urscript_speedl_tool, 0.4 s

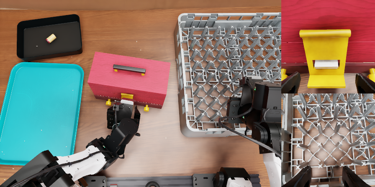R 296 692 212, 2 83 55, 100 0 -4, 32. L -48 836 240, 14 51 85, 99 1 -17, 61. Camera 907, 1 94 33, 100 -1 0

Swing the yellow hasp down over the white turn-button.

speedl(in_tool([0.000, 0.000, 0.000, 0.00, 0.00, 0.00]), a=5) # right
rq_move(161) # right
speedl(in_tool([0.010, -0.004, -0.021, 0.02, 0.00, 0.90]), a=5) # left
rq_move(74) # left
